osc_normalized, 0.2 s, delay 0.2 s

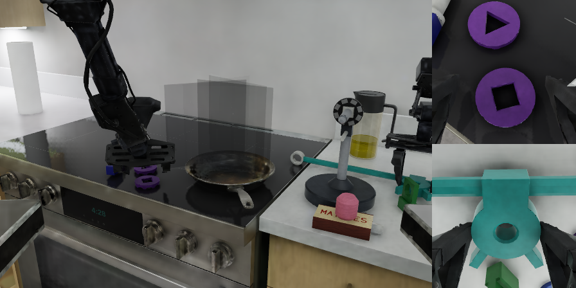R 491 -440 28, -3 1 -100, -53 -85 1, 58. L 552 175 39, 78 4 -63, 5 -100 0, 77. Camera -290 7 397, 94 0 -33, 0 -100 0

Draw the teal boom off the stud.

[-0.001, 0.001, 0.003, 0.000, 0.000, 0.000, -0.16, 0.000, 0.000, 0.000, 0.000, 0.000, 0.000, -1.00]
